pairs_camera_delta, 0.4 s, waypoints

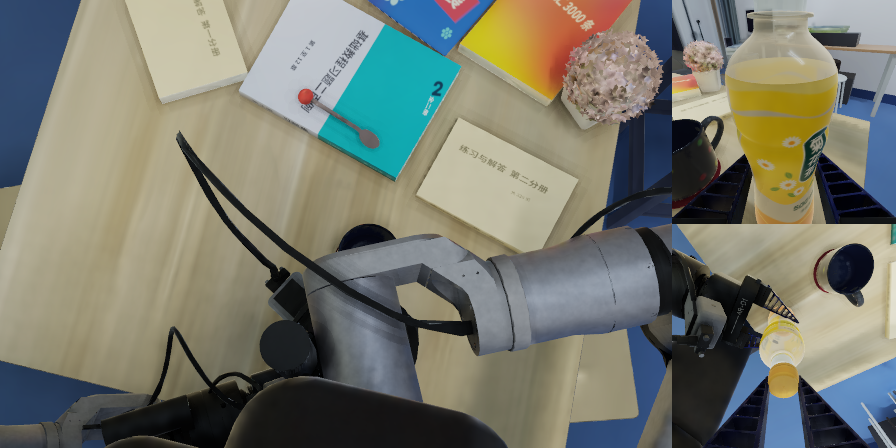R 35 154 870, 0 23 97, 68 -71 17, 29. L 44 185 1011, 95 -26 17, 29 93 -22, 55. Camera 1124, 0 -23 -97

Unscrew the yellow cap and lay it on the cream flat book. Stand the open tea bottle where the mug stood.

R: position x=+40 y=-60 z=+9 rotation rx=+0.3 ry=-0.3 rz=+0.1 grip=-29 | L: position x=-39 y=-31 z=-27 rotation rx=-0.3 ry=+0.0 rz=+0.0 grip=-41
